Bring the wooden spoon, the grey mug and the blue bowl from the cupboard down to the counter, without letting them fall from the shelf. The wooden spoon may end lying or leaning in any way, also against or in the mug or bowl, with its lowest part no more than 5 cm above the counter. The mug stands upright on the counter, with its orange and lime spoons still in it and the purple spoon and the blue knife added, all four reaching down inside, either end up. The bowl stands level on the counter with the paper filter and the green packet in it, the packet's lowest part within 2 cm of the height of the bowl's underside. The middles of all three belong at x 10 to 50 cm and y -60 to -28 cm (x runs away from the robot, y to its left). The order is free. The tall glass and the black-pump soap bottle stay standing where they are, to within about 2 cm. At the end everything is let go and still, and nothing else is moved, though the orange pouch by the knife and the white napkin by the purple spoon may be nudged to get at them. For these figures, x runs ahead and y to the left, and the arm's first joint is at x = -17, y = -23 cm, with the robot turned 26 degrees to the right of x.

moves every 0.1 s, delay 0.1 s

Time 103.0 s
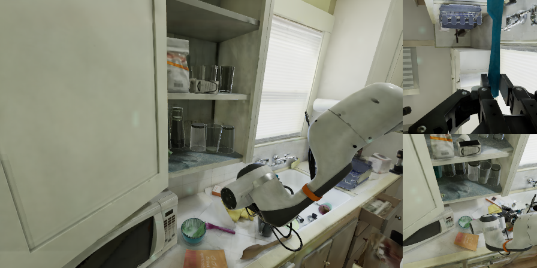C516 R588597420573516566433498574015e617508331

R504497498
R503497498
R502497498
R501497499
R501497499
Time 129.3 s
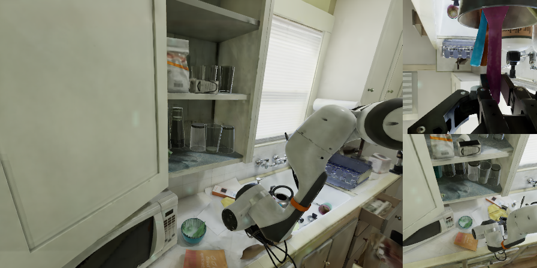C516 R589631420571529564433500575017e608516348

R501507500
R501504500e490505501
R501501500502500498490e491503499
hold
R500498499
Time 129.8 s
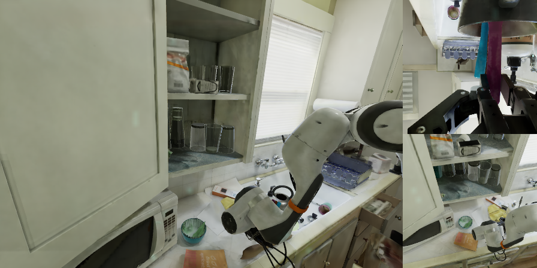C516 R590633420572528564434500575017e606518350

R500498499
R501498499501501499519
R500498499501501499519
R501498499500501499518
R501498499500501499510
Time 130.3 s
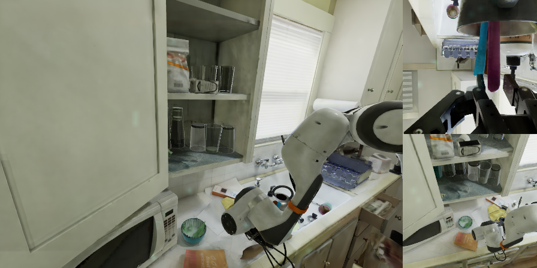C516 R589633421572527564433499575030e605518349

R501499498
R501499498
hold
hold
hold
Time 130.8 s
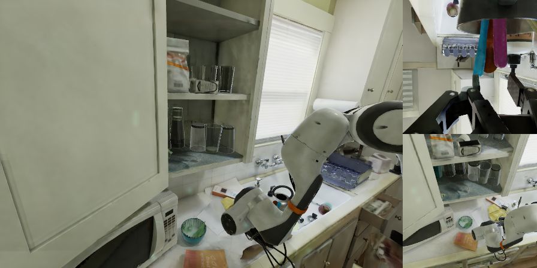C516 R589632421572526564434499575036e605518349

hold
hold
hold
hold
hold
hold
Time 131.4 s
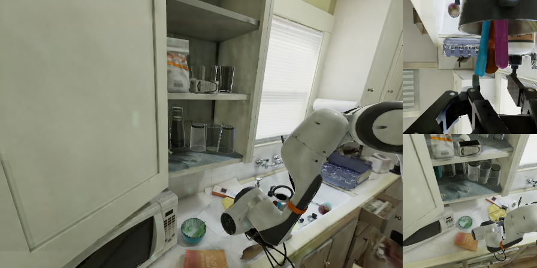C516 R590633420573526564434500575036e605518349

hold
R494494495
R489488491
R481480484
R476473480
R482465474
R491460470
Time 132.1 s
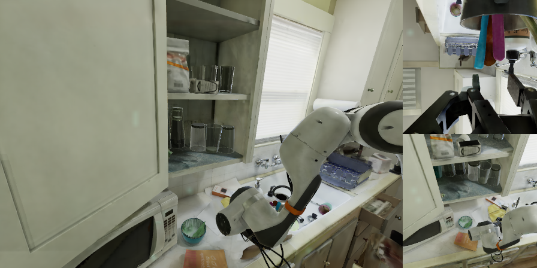C516 R584629415573526563435500576036e605517347

R501459470
R508459471
R511469480
R511479488
R510488495
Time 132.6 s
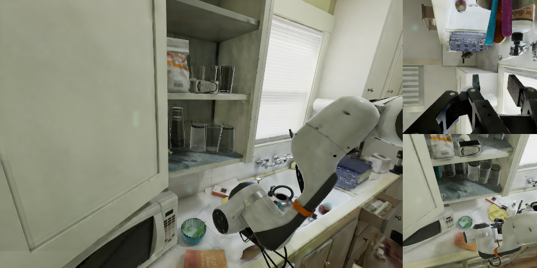C516 R582618405573527562435500576036e608512338

R509493499
R508496500
R507496500
R506496501
R504496501
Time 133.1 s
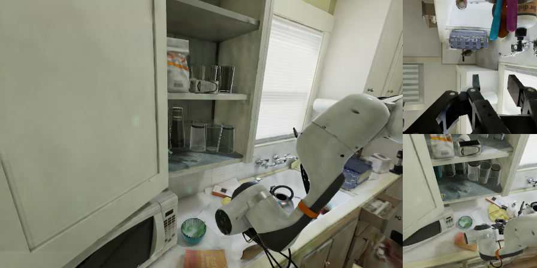C516 R583616404573526563435500576036e610511335

R501498502
hold
R499502502
R499503502
R499503501
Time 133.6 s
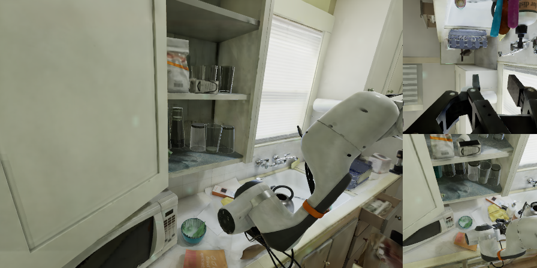C516 R584615404573526564434500575036e612510333

R499502501
hold
hold
hold
hold
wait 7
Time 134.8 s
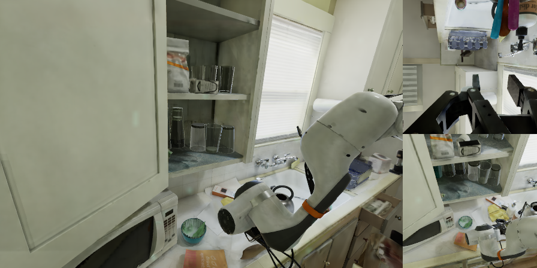C516 R584616404573527563434500575036e611510334

R499499501
R499499501
R499499501
hold
hold
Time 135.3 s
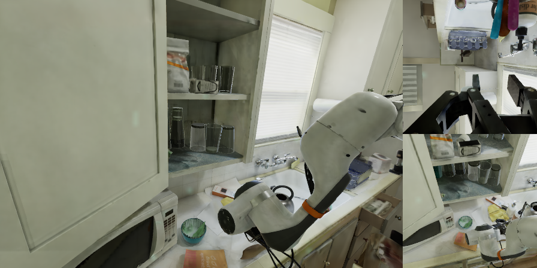C516 R584616405572527564434500575036e611510334

hold
hold
hold
hold
hold
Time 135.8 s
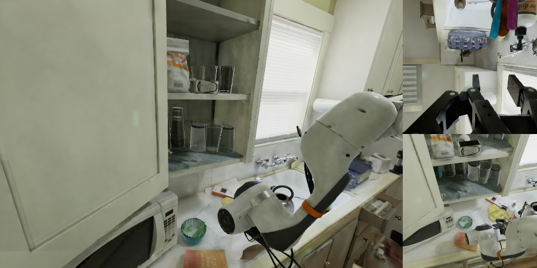C516 R584616405572527564434500575036e611510334

hold
hold
hold
hold
hold
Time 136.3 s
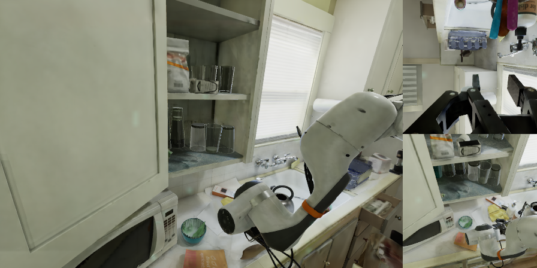C516 R584616405572527564434500575036e611510334

done
